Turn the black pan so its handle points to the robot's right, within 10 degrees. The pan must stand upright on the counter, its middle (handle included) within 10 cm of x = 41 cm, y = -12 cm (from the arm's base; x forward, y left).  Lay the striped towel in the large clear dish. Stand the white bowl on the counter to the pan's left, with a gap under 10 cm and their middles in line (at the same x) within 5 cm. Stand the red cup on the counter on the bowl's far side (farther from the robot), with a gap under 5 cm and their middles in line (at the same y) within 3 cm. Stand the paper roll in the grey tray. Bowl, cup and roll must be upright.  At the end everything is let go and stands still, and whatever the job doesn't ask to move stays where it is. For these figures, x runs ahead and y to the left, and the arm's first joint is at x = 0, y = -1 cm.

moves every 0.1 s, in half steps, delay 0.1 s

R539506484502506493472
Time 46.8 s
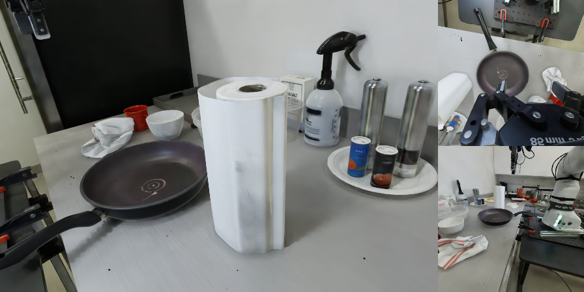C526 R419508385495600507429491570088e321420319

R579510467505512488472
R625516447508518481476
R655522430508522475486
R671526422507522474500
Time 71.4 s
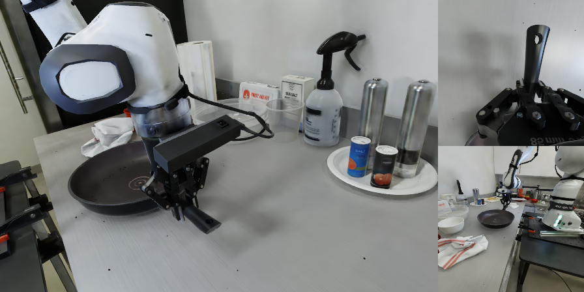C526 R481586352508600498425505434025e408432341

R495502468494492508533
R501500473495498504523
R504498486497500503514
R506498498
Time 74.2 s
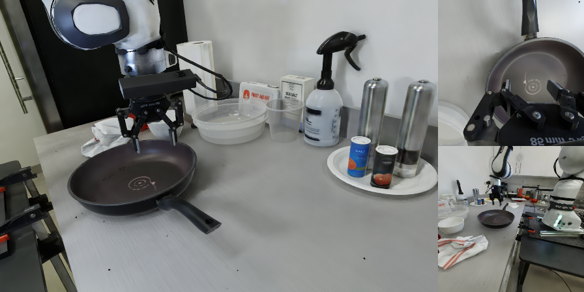C526 R458571397496600498407496462074e393421356

R409496644505542509500
R409500644505542509500
R411504647506542511500
R417506651506542511500
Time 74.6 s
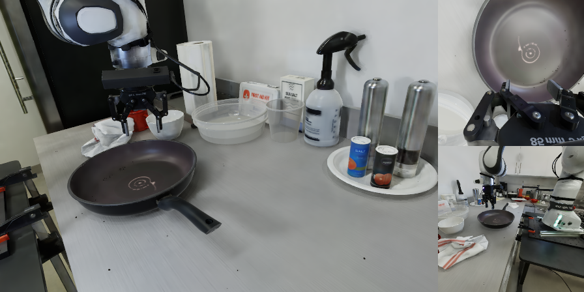C526 R444570420493600501402493481074e391421363

R422508654507542512500
R427510658509542511500
R429512659509542511500
R430514661509542511500
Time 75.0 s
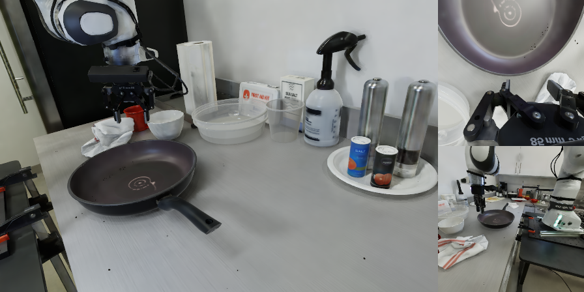C526 R431571443489599505401489501074e391424372

R430514664509544511500
R432514667509544511500
R433516668508544509500
R440516657509540508500
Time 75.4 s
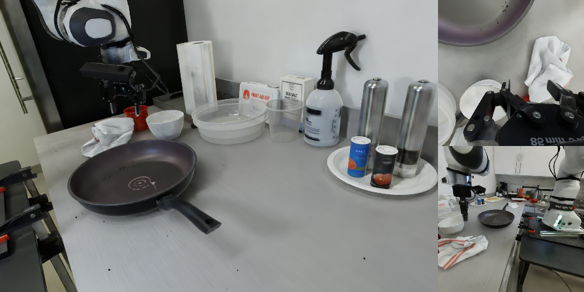C526 R418571466485598510404484521074e391429382

R449518646508538506500
R473516597507526505500
R496514555505518503500
R515510524506510501500
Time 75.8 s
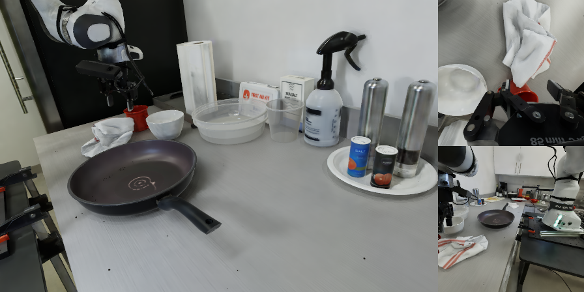C526 R409573484484598513408480533074e390433390

R522506508504508499500
R518504503504506499500
R512502505504504499500
R507502505
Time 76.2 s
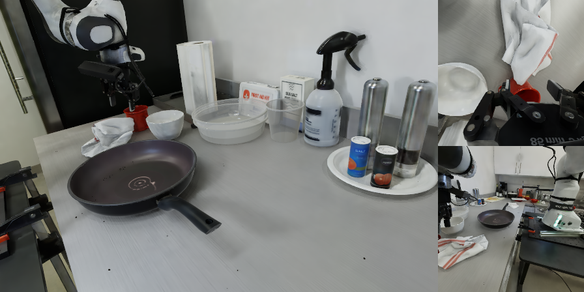C526 R411573484484598514409480536074e390435391

R503502503
hold
hold
hold
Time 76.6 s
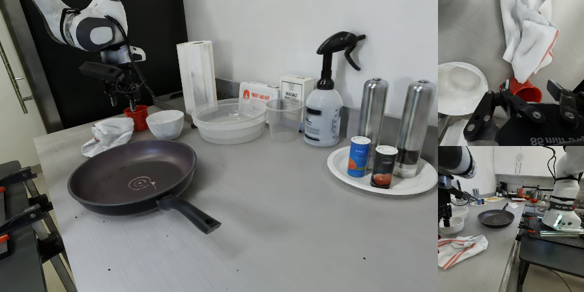C526 R411573485485598516409480536074e390435391

hold
hold
hold
hold
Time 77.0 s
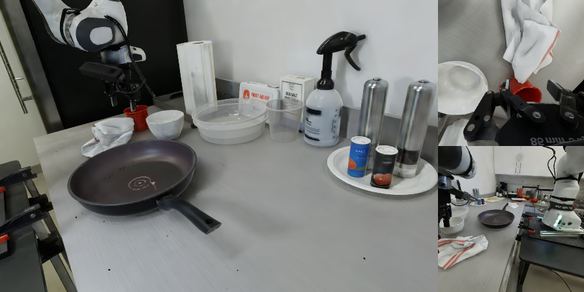C526 R412573485485598516409480535074e390435391

hold
R496528501500498500500
R490556503500494500500
R487576506500494500500
R486584511500494500500
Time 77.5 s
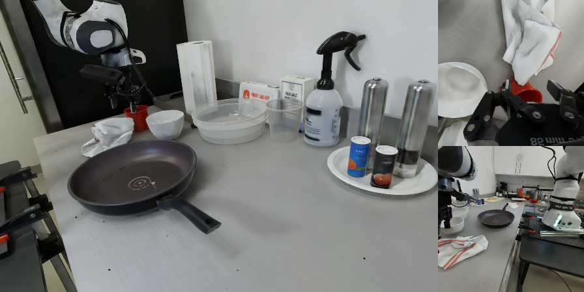C526 R410578484484598516408480534074e391437393

R490582516
R494576521
R496572521
R496570521
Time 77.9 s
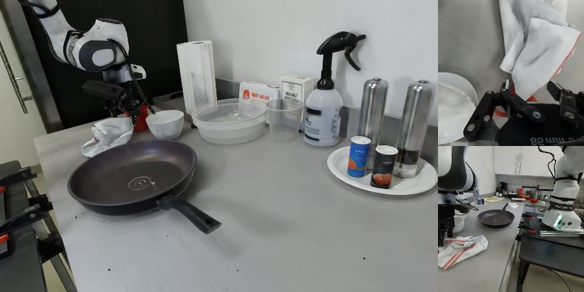C526 R408590485483597515408479533074e394444398

R500550518
R502532512
R504520505499498498460
R506514501499498498460
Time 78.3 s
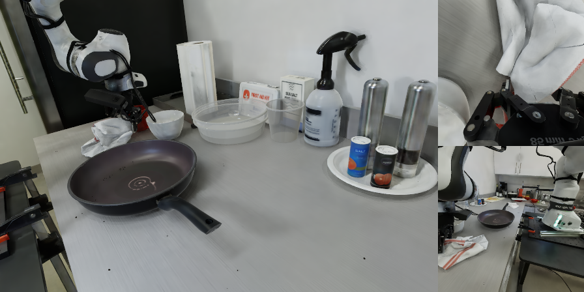C526 R407594488483597516408479533071e394448401

R506512498497498497460
R503514495496498498460
R502516493496498498460
R502516493496498498460
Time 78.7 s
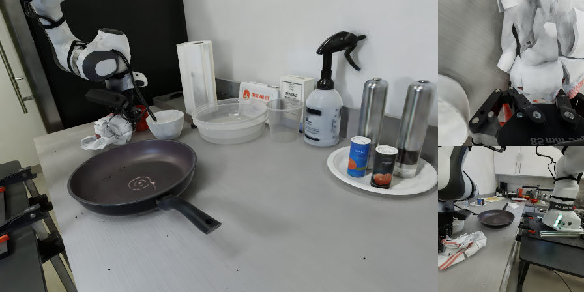C526 R407594488484597517408479533054e394448401

R502516493496498498460
R502516493
R502516493
R502516493
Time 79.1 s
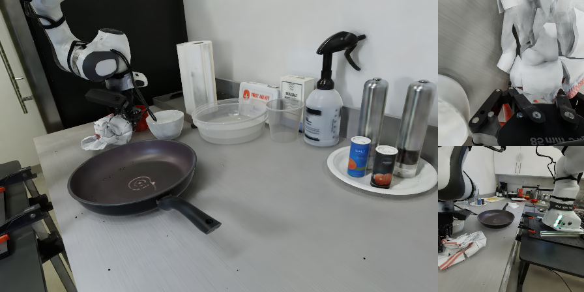C526 R407594488484597517408479533054e394448401

R502516493
R496492483
R493468472
R490432469
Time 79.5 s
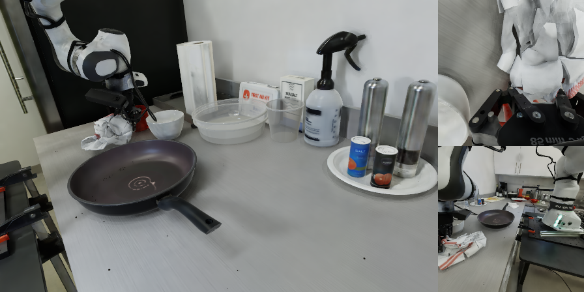C526 R407594488484597517408479533052e394447400

R491400466497498500460
R488364466496498501460
R485338466494498502460
R484340464494500502460
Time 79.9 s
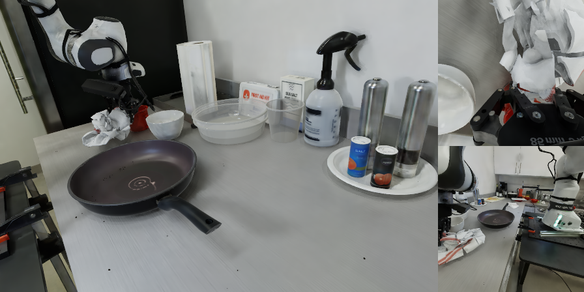C526 R408580488485597518407480531048e391439396

R482354463494500502490
R481402461493502504490
R482446463493502504490
R485478466493502504490
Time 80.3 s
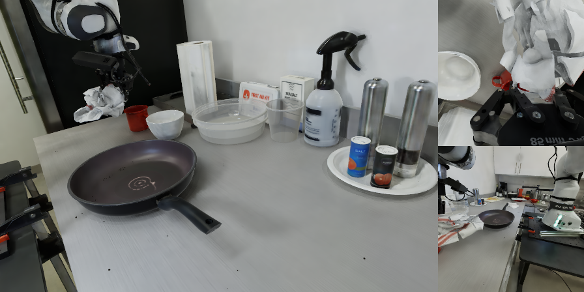C526 R408563487485597518407481531048e386430389

R486494470494502505490
R487494475494502505490
R489492480495502504490
R492488484
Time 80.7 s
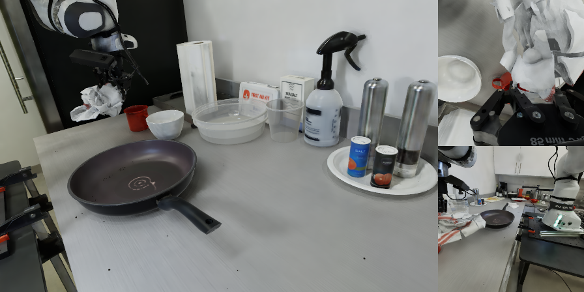C526 R407564485484597516407480531048e385429387

R494488489
R496490493
R497494497
hold
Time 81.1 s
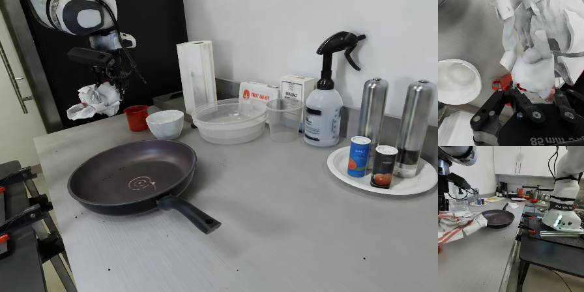C526 R406562484483597515408479532048e385428386

hold
R503504500
R503504500
R504502502
R504502502
R504502502
R504502502
R504502502
R503502503
R503502503
R503502503
R503502503
R503502503
R503502503
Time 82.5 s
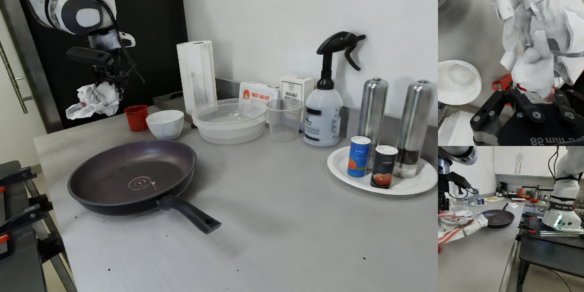C526 R406562483484598515408480532048e384427386

R532480497500516500490
R562458493500532500490
R607438485500554500490
R636424477500566500490
